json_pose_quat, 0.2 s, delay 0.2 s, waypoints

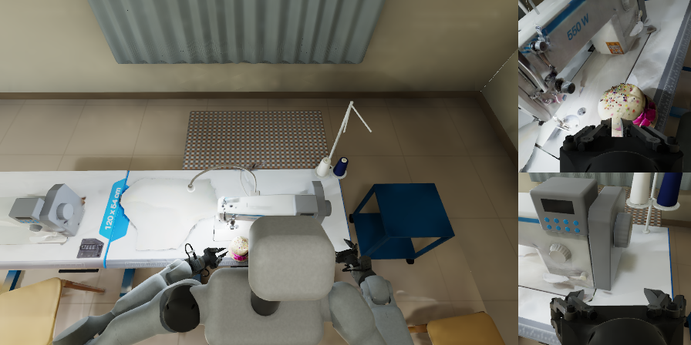R 286 -334 177, 76 21 -62, 26 -96 -1, 89. L 284 149 99, 52 -57 -63, -85 -42 -31, 15. Camera -116 31 1414, 53 -3 -85, -2 -100 2
{"right": {"position": [0.286, -0.334, 0.177], "rotation": [0.062, -0.892, -0.118, -0.432], "gripper": 0.089}, "left": {"position": [0.284, 0.149, 0.099], "rotation": [0.089, 0.733, -0.530, 0.418], "gripper": 0.015}}

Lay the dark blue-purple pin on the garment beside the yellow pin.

{"left": {"position": [0.285, 0.117, 0.093], "rotation": [0.132, 0.782, -0.414, 0.446]}}
